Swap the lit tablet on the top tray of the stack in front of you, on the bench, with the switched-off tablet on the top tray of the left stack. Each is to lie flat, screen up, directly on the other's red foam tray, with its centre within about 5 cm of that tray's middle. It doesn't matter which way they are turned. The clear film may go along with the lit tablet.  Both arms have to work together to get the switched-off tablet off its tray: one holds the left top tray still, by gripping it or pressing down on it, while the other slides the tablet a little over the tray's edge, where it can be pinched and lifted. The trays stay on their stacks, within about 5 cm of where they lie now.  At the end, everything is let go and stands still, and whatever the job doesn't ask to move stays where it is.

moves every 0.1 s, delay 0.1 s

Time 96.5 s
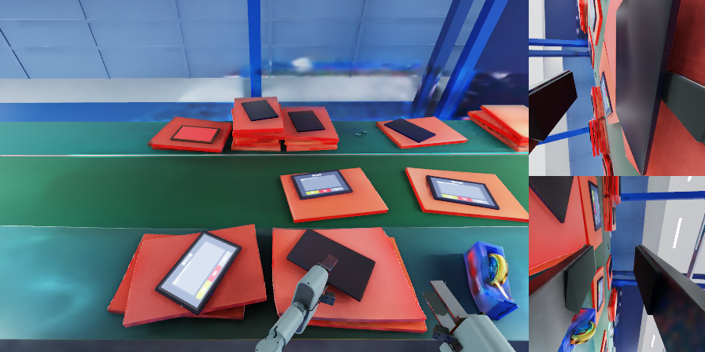C540 R599648323495509599500400509039e619623160 L547675350559534574482594472087e428651243 E500540

hold
hold
hold
L496500495
L493500491
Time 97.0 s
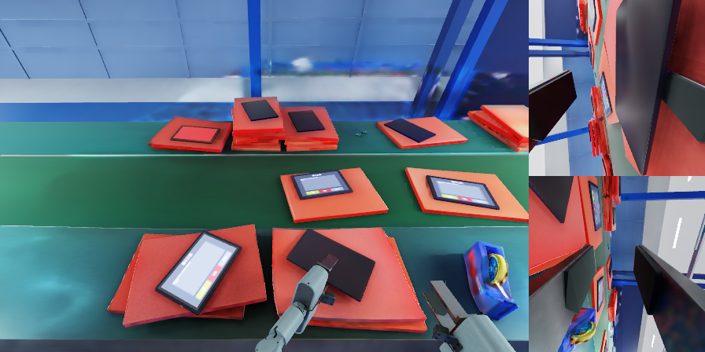C540 R599648323495509599500400509039e619623160 L546675350559533574482594472087e428651243 E500540

L492501489
L491501489
L492500489
L492501488
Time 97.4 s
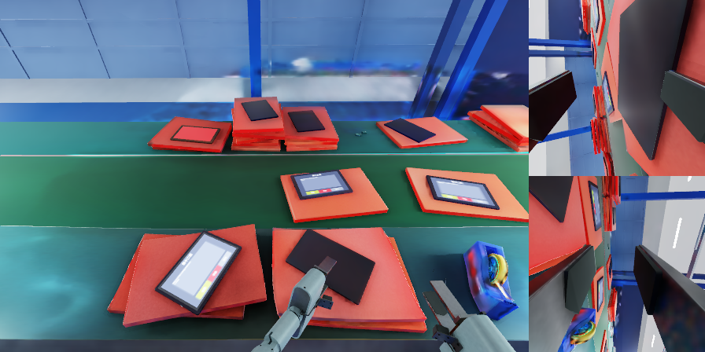C540 R599648323495509599500400509039e619623160 L544673345559532574483595472087e424653239 E500540

L491501488
L491501489
L491495489e495502484
L491489488e496502483
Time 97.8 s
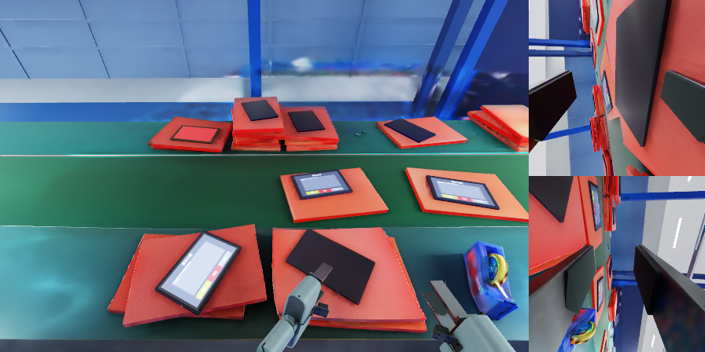C540 R599648323495509599500400509039e619623160 L540672341559532574483595473087e421654235 E500540

L489485485
L487481482
L486480481
L486480481e494501476
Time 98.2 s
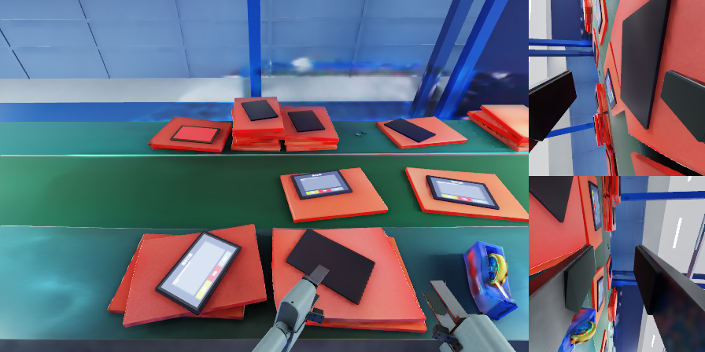C540 R599648323495509599500400509039e619623160 L535665335559532574483595473087e417655229 E500540

L487480481e499500471
L486481482
L492490489
L498497497e501499493
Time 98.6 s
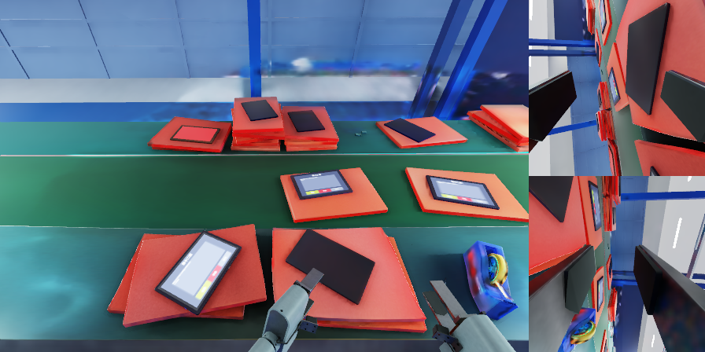C540 R599648323495509599500400509039e619623160 L529656327559531574483595473087e414655221 E500540

Le503499495
hold
hold
hold
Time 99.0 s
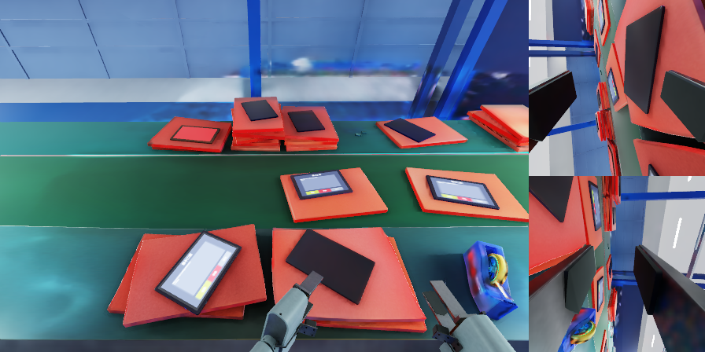C540 R599648323495509599500400509039e619623160 L529657326559533574482595473087e414655219 E500540

hold
hold
hold
hold
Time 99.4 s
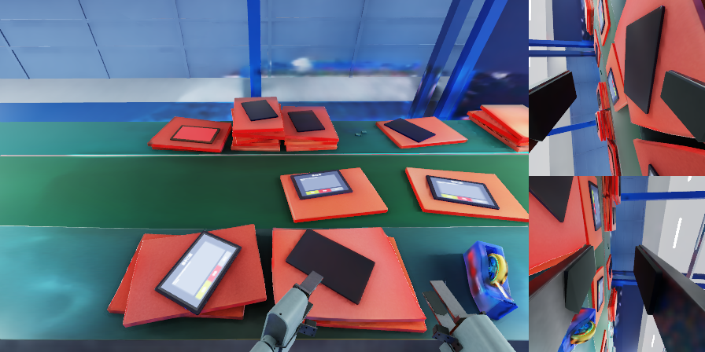C540 R599648323495509599500400509039e619623160 L529657326559533574482595473087e414655219 E500540

hold
hold
hold
hold
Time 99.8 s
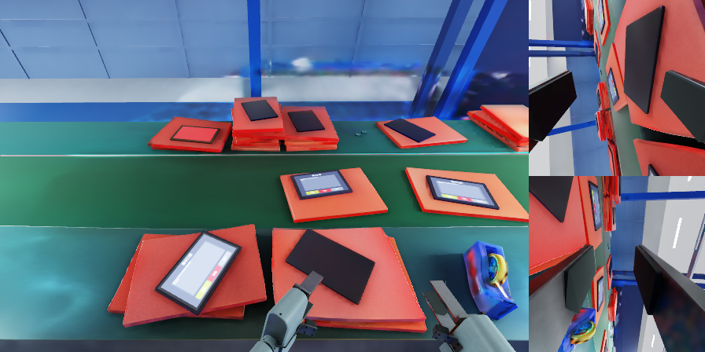C540 R599648323495509599500400509039e619623160 L529657326559533574482595473087e414655219 E500540

hold
hold
hold
hold
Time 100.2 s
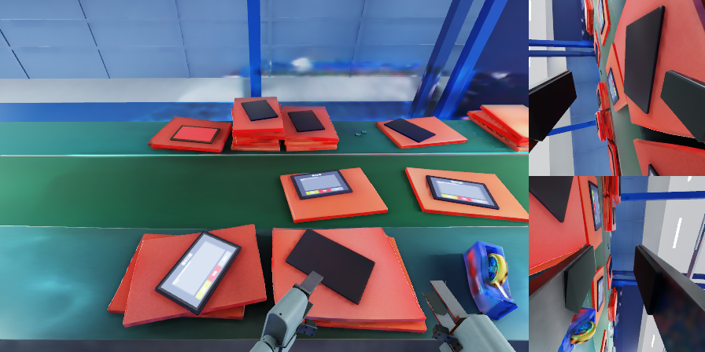C540 R599648323495509599500400509039e619623160 L529657326559533574482595473087e414655219 E500540

done
